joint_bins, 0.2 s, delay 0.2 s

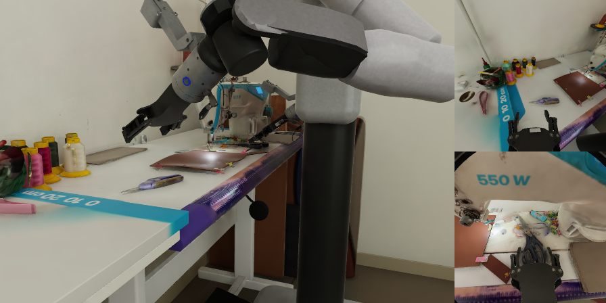R joints -7 72 -72 -132 49 -18 -67, 260 -236 30, 80 -5 -59, -5 -100 1, 70. L joints 45 17 -58 -118 -14 26 -69, 257 424 135, 75 -32 -58, -38 -93 3, 70. Camera -122 987 224, 37 -91 -19, -93 -37 0

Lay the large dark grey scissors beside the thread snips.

129 127 129 130 129 128 129 253 128 128 128 128 128 128 128 255
